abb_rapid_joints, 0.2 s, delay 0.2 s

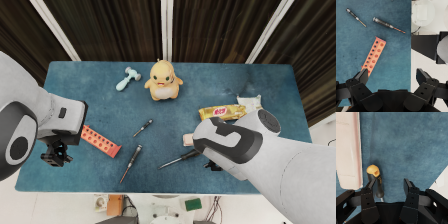R joints 25 3 -13 -157 45 150 -3, 345 -141 58, -12 32 -94, -94 -33 0, 48. L joints 1 -40 0 -155 0 112 46, 320 253 292, -5 0 -100, -100 0 5, 85. Camera 194 -9 831, 39 2 -92, 6 -100 0
T_ROB_R: MoveAbsJ [24.8,3.3,-12.7,-157.3,44.7,150.0,-3.0], vmax, fine, tool0;
T_ROB_R: g_MoveTo 48.1;
T_ROB_L: MoveAbsJ [0.7,-39.5,-0.2,-154.6,-0.3,112.0,45.8], vmax, fine, tool0;
T_ROB_L: g_MoveTo 85.0;

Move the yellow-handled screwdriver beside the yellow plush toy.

T_ROB_R: MoveAbsJ [26.4,3.4,-11.3,-155.4,43.3,149.2,0.1], vmax, fine, tool0;
T_ROB_R: g_MoveTo 40.3;
